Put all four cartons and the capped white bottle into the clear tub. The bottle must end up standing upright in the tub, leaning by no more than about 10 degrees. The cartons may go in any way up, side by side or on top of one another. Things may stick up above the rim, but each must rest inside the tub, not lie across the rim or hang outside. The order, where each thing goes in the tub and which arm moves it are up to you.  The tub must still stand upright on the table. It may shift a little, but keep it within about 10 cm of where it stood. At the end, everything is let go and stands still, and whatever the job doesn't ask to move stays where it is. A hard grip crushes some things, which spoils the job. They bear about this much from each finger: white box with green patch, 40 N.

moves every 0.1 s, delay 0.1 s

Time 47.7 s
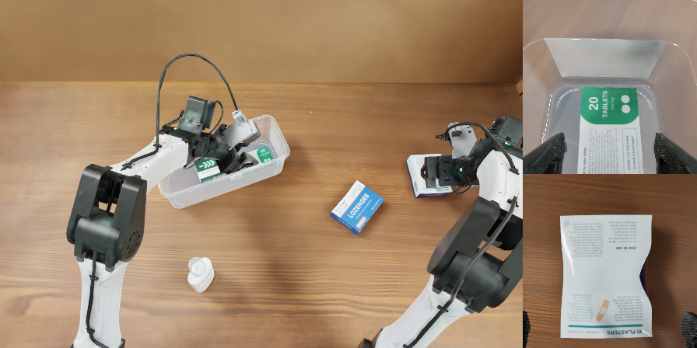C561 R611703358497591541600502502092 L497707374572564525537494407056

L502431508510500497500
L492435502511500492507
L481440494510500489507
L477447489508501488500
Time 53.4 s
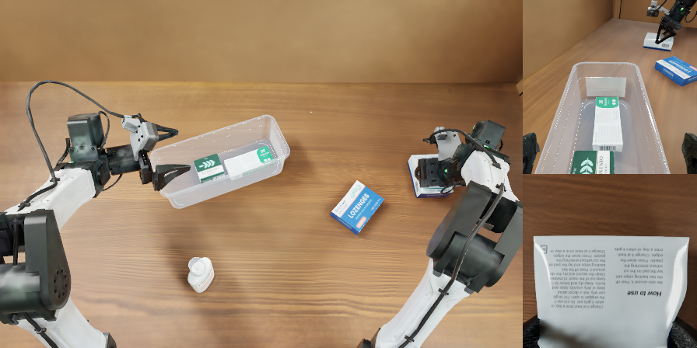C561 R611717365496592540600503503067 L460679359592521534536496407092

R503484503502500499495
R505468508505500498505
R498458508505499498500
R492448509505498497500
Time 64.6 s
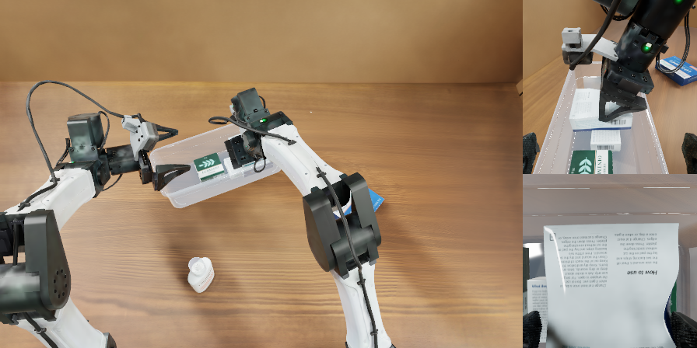C561 R498708377485592537594501535078 L460679359592521534536496407092

R501497500
R500497500
R499482502502500501500
R498467505504500502500
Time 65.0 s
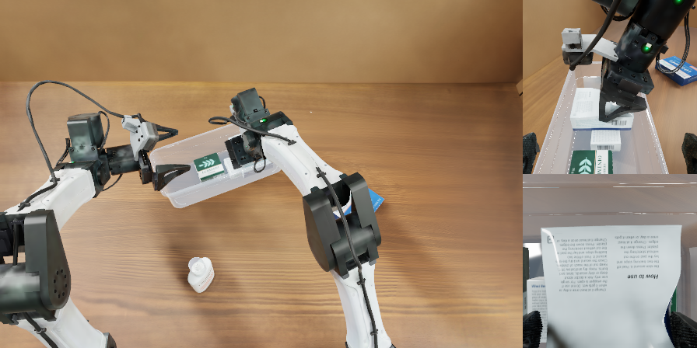C561 R498708377485592537594501535078 L460679359592521534536496407092

R497460507506500503500
R496446509507500504500
R497436507507501504500
R496441508508501504500
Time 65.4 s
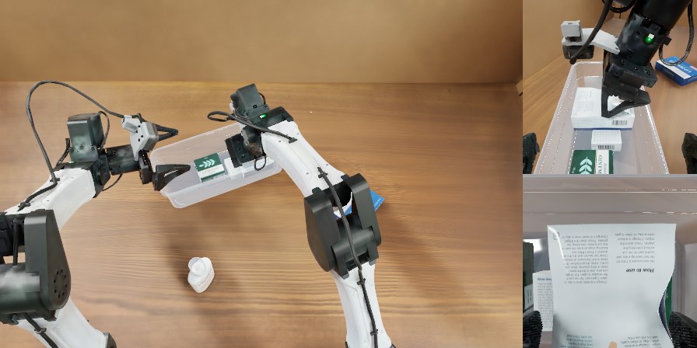C561 R499704376486593534594501535078 L460679359592521534536496407092

R503440506508501504500
R512439501506500503500
R514438501507500504500
R523443502509500504508 L507498498499499501500
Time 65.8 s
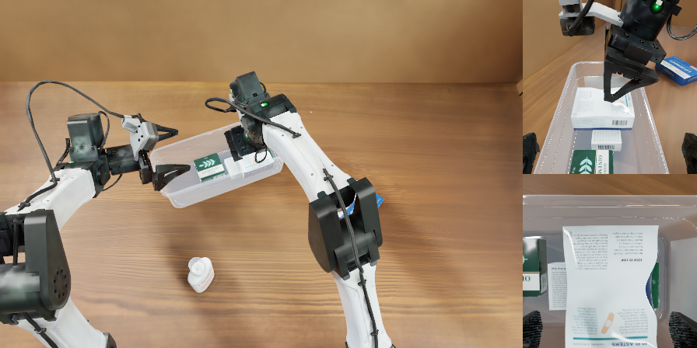C561 R500696375487593533594501535078 L460679359592521534536496407092

R535452500508500504508 L513496496499498503500
R545464495506500503505 L519494495498497504500
R534475495504500502500 L517495496498498503500
R532480494504499502507 L524500494497496504500
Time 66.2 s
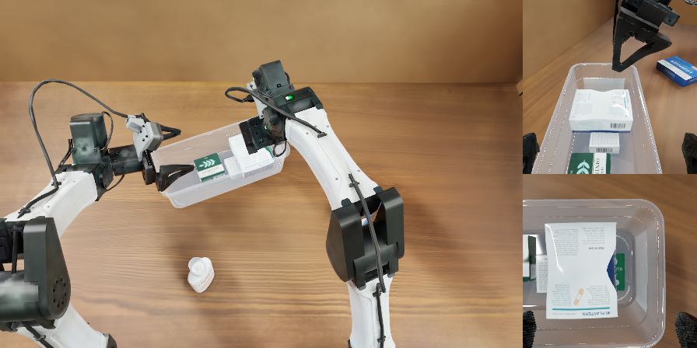C561 R510686375485592537594501534085 L463677358590523536537497407092

R534482492504498502506 L530505492496494505500
R541481490504498502500 L539507489495493506500
R535478494505499502500 L530506493495494505500
R534479495506499503500 L527508495494492505500
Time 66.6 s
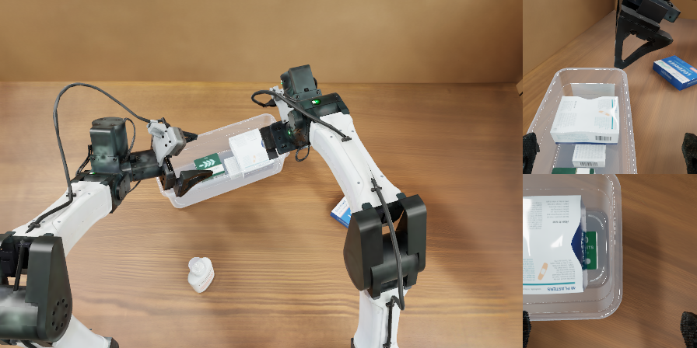C561 R522687372486592536594502533091 L473677354588528538540499408092

R535482493506498503500 L529510495494491506500
R541484490505498503500 L536511492494491507500
R533483493505498502500 L527508495496492506500
R531483493506497502500 L525509497497491506500
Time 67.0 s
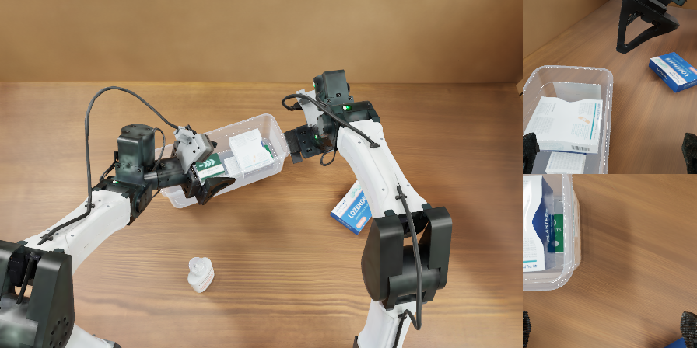C561 R534687369485591538595503532091 L484679351585535540544497410092

R533485492506497502500 L528511496496490506500
R540487490506498502500 L535512493496491507500
R532485493506498502500 L526510495496492506500
R530486493506497502500 L524509498497491506500
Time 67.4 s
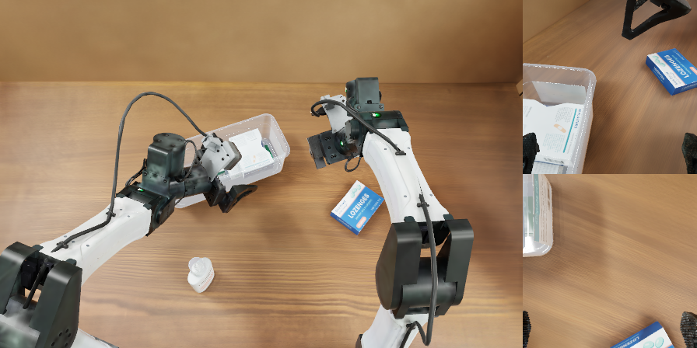C561 R546688366484591539595503532091 L495681347580541543548497412092

R532487493506497502500 L527510498497490506500
R539489491506497502500 L534511495496490507500
R531488493506498502500 L527509499496491505500
R529488493507497501500 L527509504497490505500
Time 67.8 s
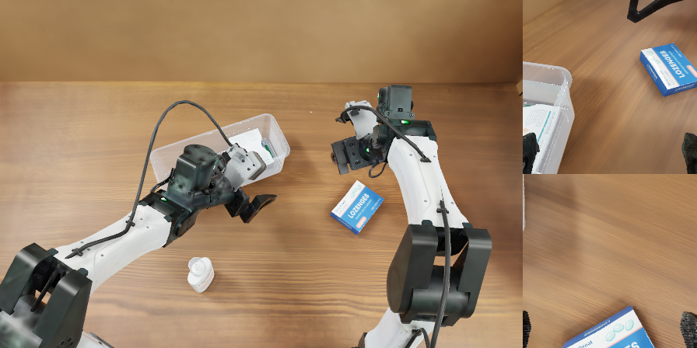C561 R558689364483590540595504532091 L504684342575547545553497415092

R531489493507496502500 L531511505497490506500
R538490491507497501500 L537514501496490507500
R530488493506497501500 L529512502497492505500
R528489493506497501500 L528511503497491505500
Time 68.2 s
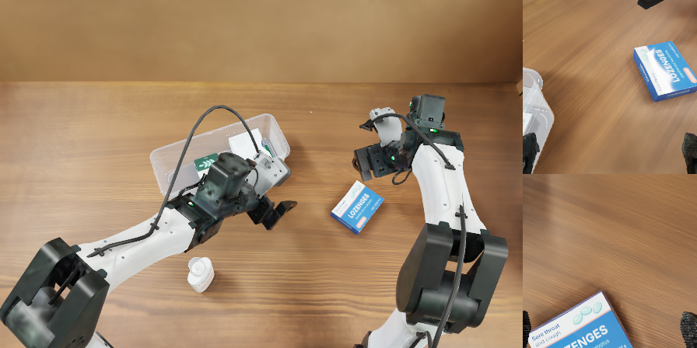C561 R569691361482589542595504532091 L514687340570553547557497418092

R530490493506496501500 L531512503497490506500
R538493491506497501500 L539513500496490506500
R530495492505497501500 L531511501497492505500
R528498492504497502500 L529512503498491504500
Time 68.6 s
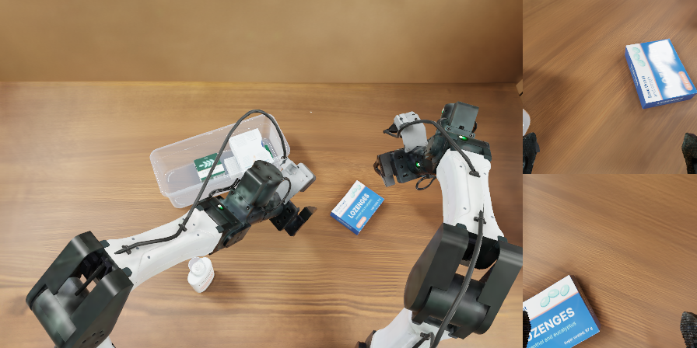C561 R581690359482587545595503532091 L524690337564560549562498421092

R530502492504496502500 L532514503498490505500
R537505491503497502500 L539517500497490506500
R529505494502497502500 L531515499497492505500
R528502496503497502500 L531515502498491504500
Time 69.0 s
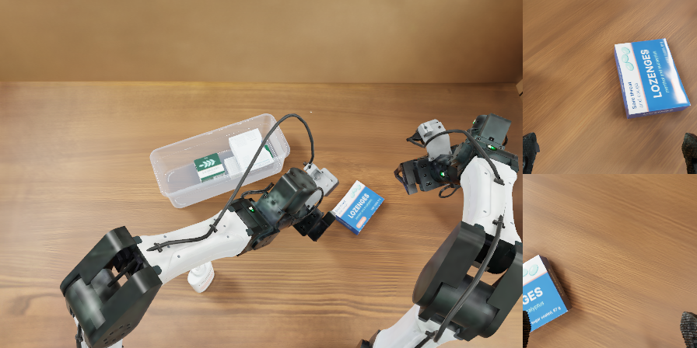C561 R592693355481586546595504532091 L534694335557565550566498425092

R530496499505497501500 L533515503497491504500
R534494499506497501500 L536517502497491504500
R529493500505498500500 L531517499498493504500
R516492503505497500500 L525516503499493503500
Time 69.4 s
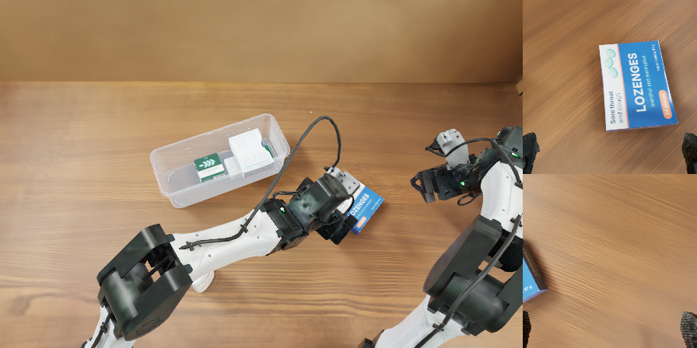C561 R601696352479586547594505533091 L544698334551570550571498430092

R507490505504497500500 L520515506499494503500
R503489505504498501500 L518516506499494503500
R504490505504499501500 L516516504499495503500
R504490505503500501500 L515515502500496502500
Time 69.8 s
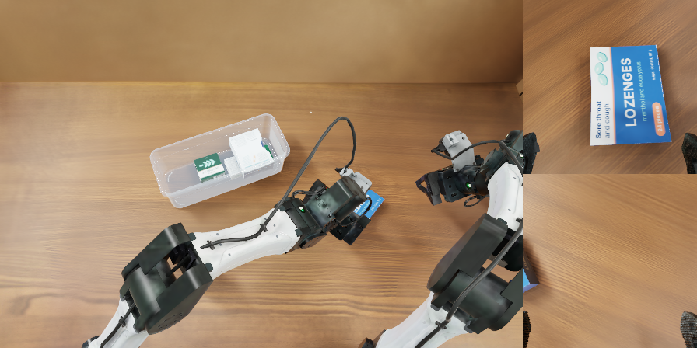C561 R603696352478586547594505535091 L549701335547572551574499433092

R504490505503500501500 L514513501500497502500
R503492503 L512513501500497502500
R502496502 L512514501500497503500
L512515501500497503500
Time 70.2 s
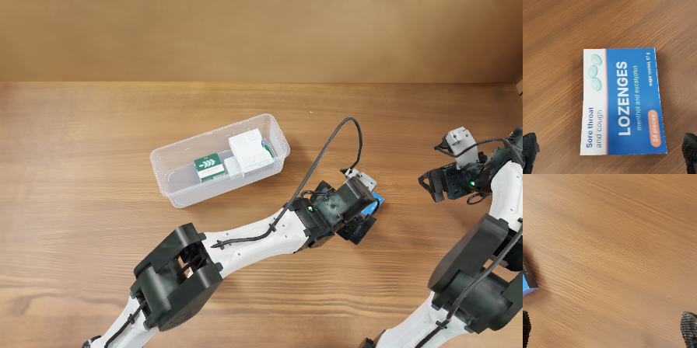C561 R604694353478584549594504535091 L552702336545573551576498435092

L511513501500498503500
L508512500
L507509500
L506509500
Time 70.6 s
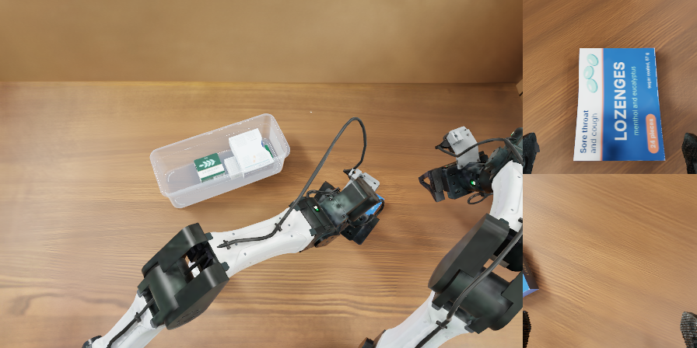C561 R604693353478584549594504535091 L554704336544574551577498436092

L506509500
L506510499
L504509499
L502505499
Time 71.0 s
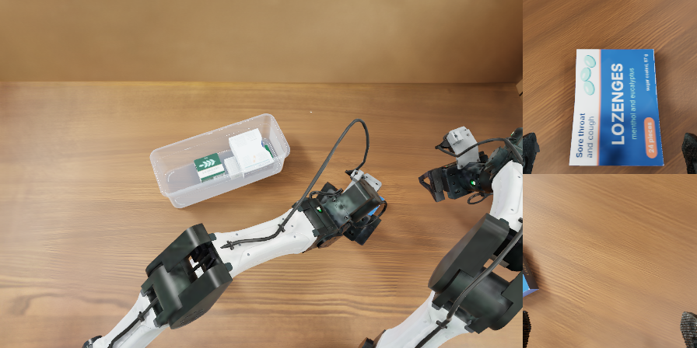C561 R604693353477584549594504535091 L555705336543574551577499436092

hold
L500498502
hold
hold
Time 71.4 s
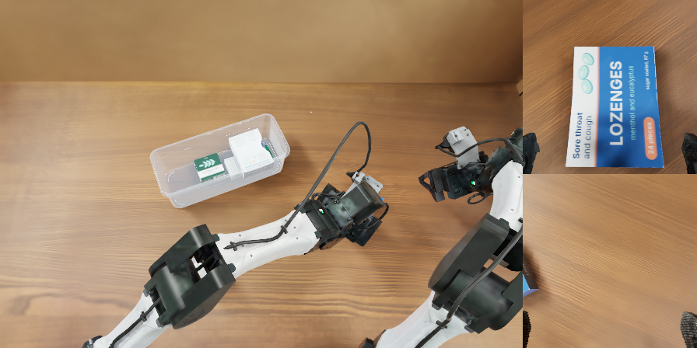C561 R604693353478584549594504535091 L555706336542574552577500436092

hold
L504505505
L509510509500501499500
L511521515
L512530519
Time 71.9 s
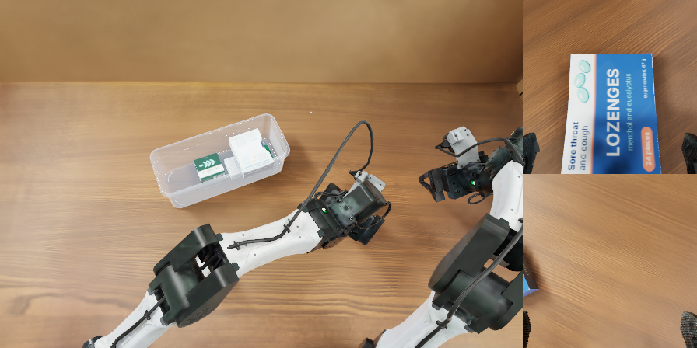C561 R604693353478584549594504535091 L557707337543574552577500436092

L512530519
L509527519
L507518513
L507511507
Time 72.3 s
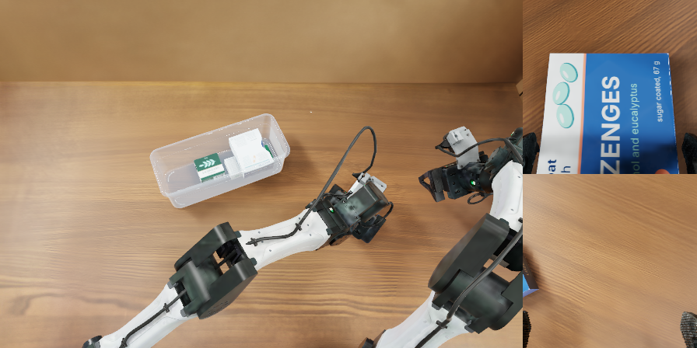C561 R604693353478584549594504535091 L561718342541575552578501437092

L505504503500503499500
L503502502
L501502501
L501502501
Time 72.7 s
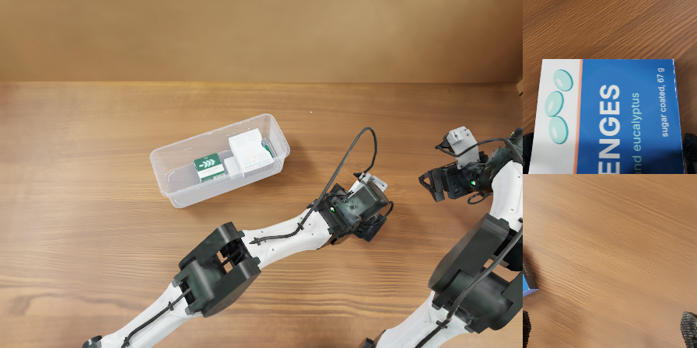C561 R604693353478584549594504535091 L563719343542574553578501437092

L501502501
L501502501
L500502501499502499495
L499502502499501499495
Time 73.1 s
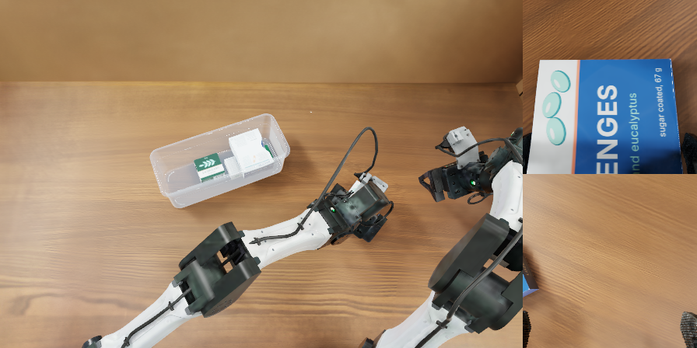C561 R604693353478584549594504535091 L563719343543574552576500436090

L498502501499500500490
L498503500499500501490
L499502499500500501490
L499503499500500501490
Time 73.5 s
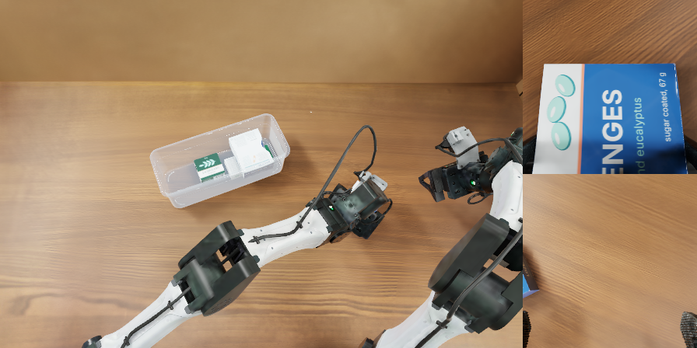C561 R604693353478584549594504535091 L563719343544574552576500435080

L499503499500500501495
L499502499500500501495
L503484501501500498495
L506466503503500496505
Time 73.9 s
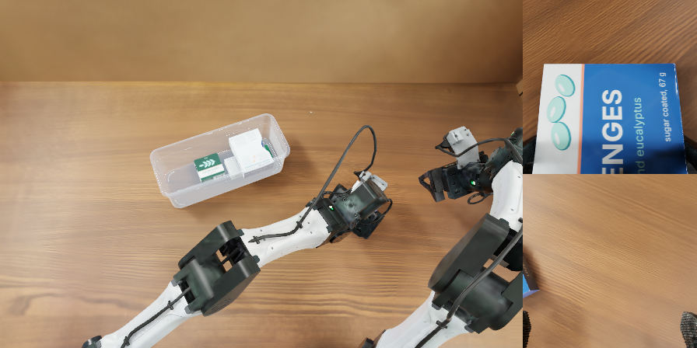C561 R604693353478584549594504535091 L563719343544574552576500435080

L504456503502502496500
L503446503503503496500
L496434507503506496500
L488421511503508495500
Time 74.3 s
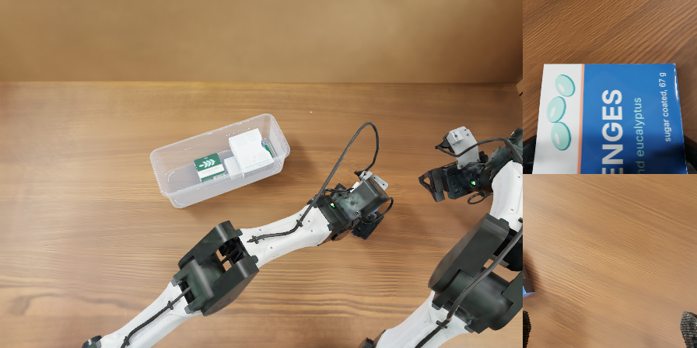C561 R604693353478584549594504535091 L561718342542577548575501434080

L492423512504506493500
L500429512506504490500
L491432511506506492500
L478432512504509494500
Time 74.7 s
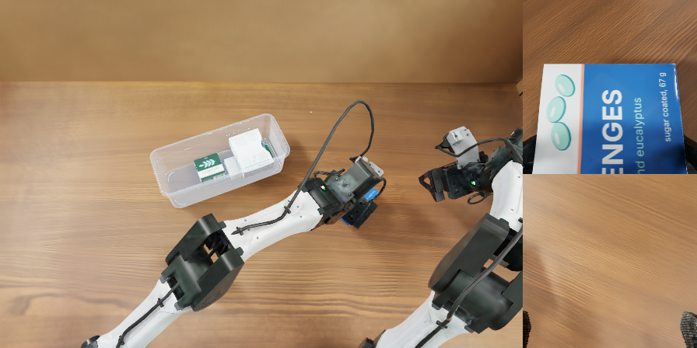C561 R604693353478584549594504535091 L557709345543578545571501430080

L466431516503509494500
L462432520504508494500
L464440516504509495500
L479455505503508496500
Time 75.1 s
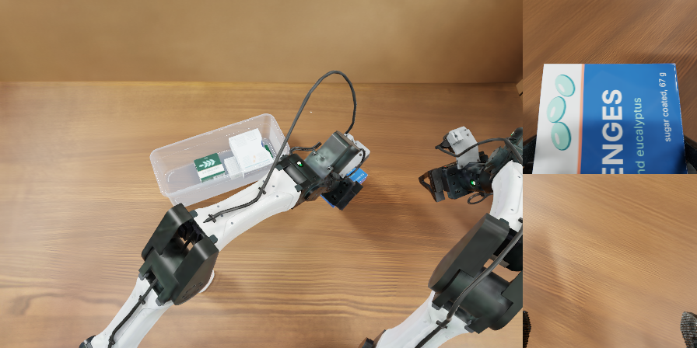C561 R604693353478584549594504535091 L546697353547577542567500426080

L479462502503509496500
L474463504503509496500
L465459508503509495500
L473457509504506495500
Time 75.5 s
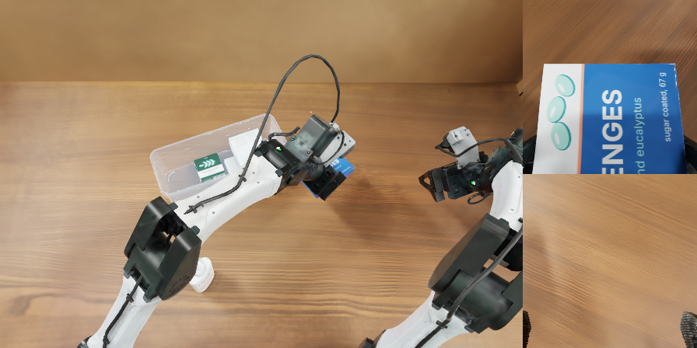C561 R604693353478584549594504535091 L538694356550578538561499421080

L472458508504507495500
L472462507504509495500
L468463507504510495500
L474465505504508495500
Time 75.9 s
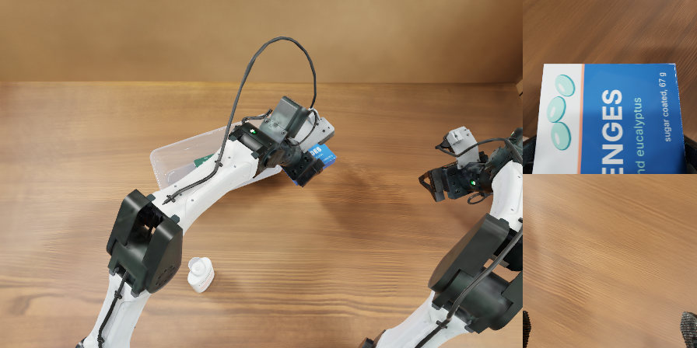C561 R604693353478584549594504535091 L528690362552578535558498418080

L473466506504508495500
L472468505504509495500
L467469507504510495500
L475468505505508495500
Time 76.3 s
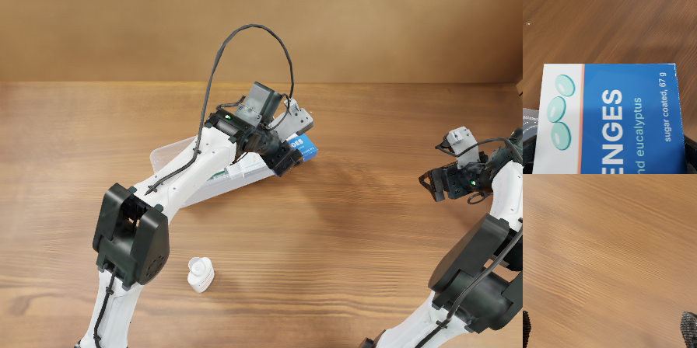C561 R604693353478584549594504535091 L517690366555578531553496415080

L475470506506508495500
L476472505506509495500
L476475505505510495500
L477476506505508495500
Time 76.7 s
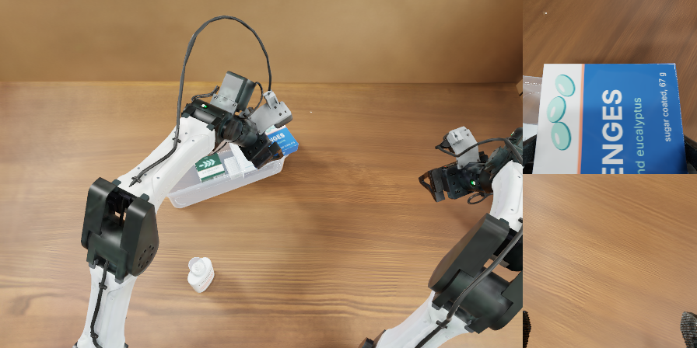C561 R604693353478584549594504535091 L507690371557578527548496413080

L483480506505508495500
L491484503505508495500
L496487502505507495500
L497490502504506496500
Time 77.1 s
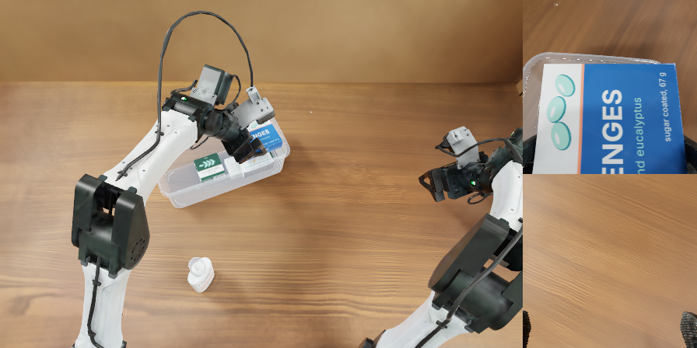C561 R604693353478584549594504535091 L499690373559577526544496410080

L497493502503504496500
L497496501502504497500
L497499501501503497500
L497501500500503497500
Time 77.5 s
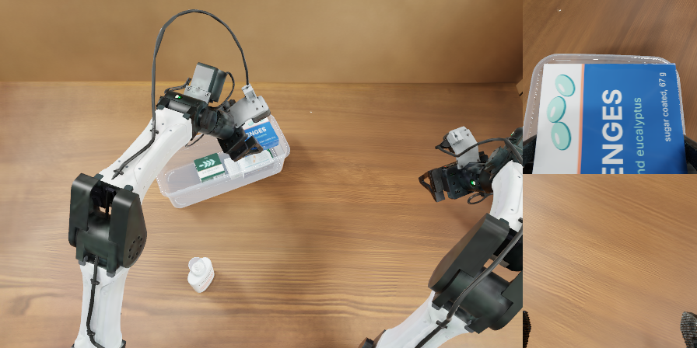C561 R604693353478584549594504535091 L497690375561575525540498409080

L496501500500503497500
L498499500500503497500
L500497499501502498500
L502495498501502498500
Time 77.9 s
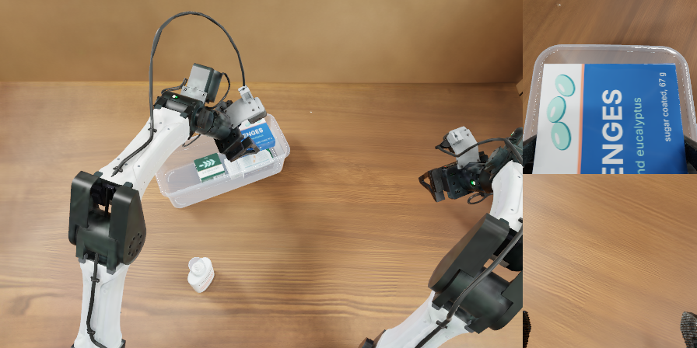C561 R604693353478584549594504535091 L496692375561575524539497408080

L502493498501501497500
L503493498501501497500
L503494497
L502495496
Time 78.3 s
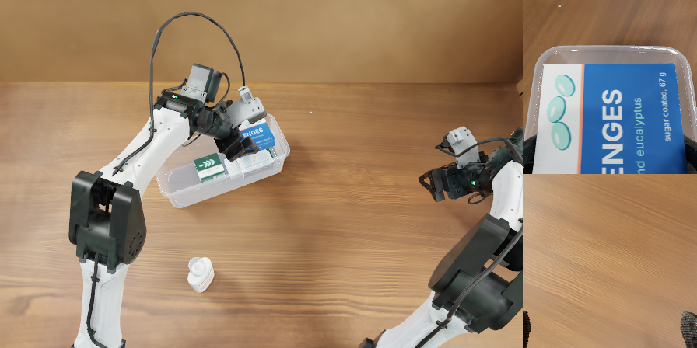C561 R604693353478584549594504535091 L496692376562574524539498408080

L501494497
L500492499
L500491500
L500492500
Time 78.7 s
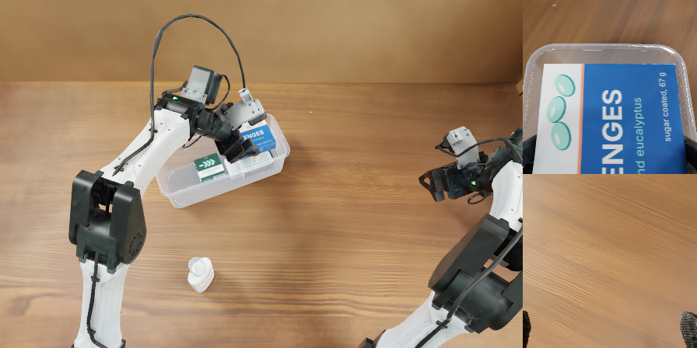C561 R604693353478584549594504535091 L496692375563574523538496407080

L499492500
L499492500
L499492500
L500493501
